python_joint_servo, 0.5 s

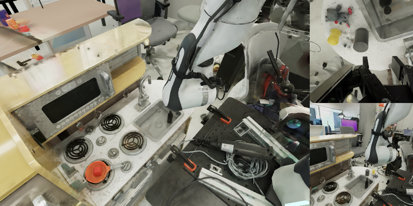R joints 3 41 -3 -136 33 206 -10, 557 -110 171, 43 -25 -87, 40 91 -7, 42. Camera 204 388 755, 46 -47 -75, -71 -70 0
arm.servo_j([0.048, 0.709, -0.049, -2.365, 0.569, 3.596, -0.166])
arm.gripper.move(0.042)

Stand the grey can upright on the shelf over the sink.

arm.servo_j([0.366, 0.997, -0.243, -2.103, 0.989, 3.609, 0.031])
